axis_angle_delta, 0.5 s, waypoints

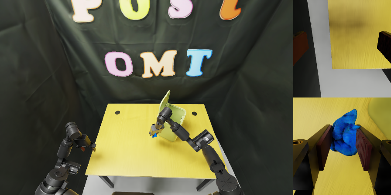R 507 -81 163, 25 11 -96, 34 -94 -1, 30. L 369 459 127, -2 -2 -100, -1 -100 2, 86. Camera -84 -62 1216, 70 4 -71, 3 -100 -3

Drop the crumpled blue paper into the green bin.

right position: 1.0 -6.7 16.7; rotation: 0.10 -0.14 0.98 18.5; gripper: 2.4
left position: 0.1 -0.2 0.0; rotation: -0.22 0.56 -0.80 0.1
